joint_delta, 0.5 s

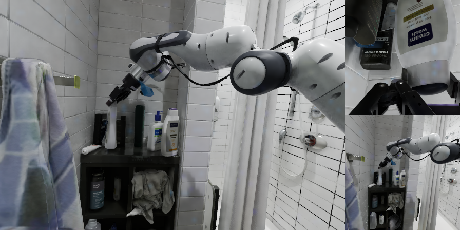R joints 29 45 -15 -52 41 126 -50, 798 400 227, 36 54 -76, -83 56 1, 53. Camera -21 526 269, 87 -48 -9, -48 -87 8

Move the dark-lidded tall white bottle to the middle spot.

R711360323205351716863461
